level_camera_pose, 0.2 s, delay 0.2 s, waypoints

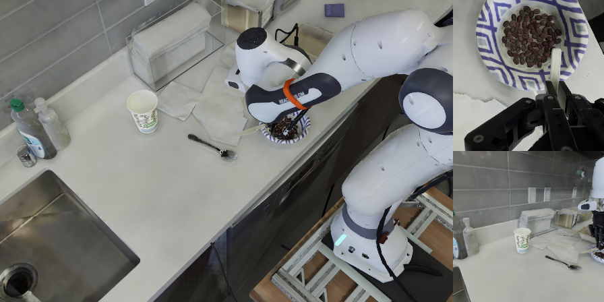R 117 1086 804, 18 98 7, 28 1 -96, 10. Camera 1177, 0 84 55, 100 0 0
R529771451518598507528501404010

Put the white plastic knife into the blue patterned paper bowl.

R543770456522597506522501402000
